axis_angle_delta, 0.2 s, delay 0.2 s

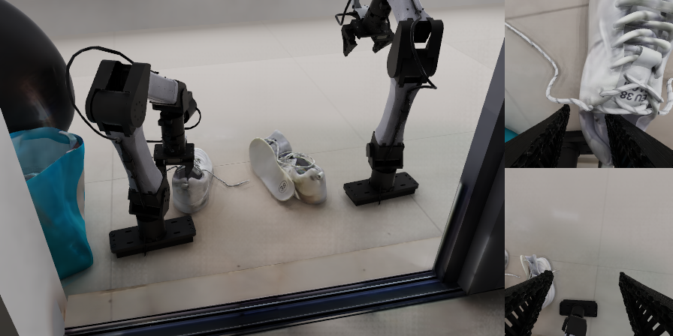R 273 -356 307, 42 2 -91, 1 -100 -2, 94. L 157 223 61, 1 4 -100, -20 -98 -5, 51. Camera -857 335 778, 79 -25 -57, -31 -95 0

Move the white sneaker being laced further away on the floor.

left position: -0.1 -0.1 -0.1; rotation: -0.49 0.74 -0.47 0.9; gripper: 5.0
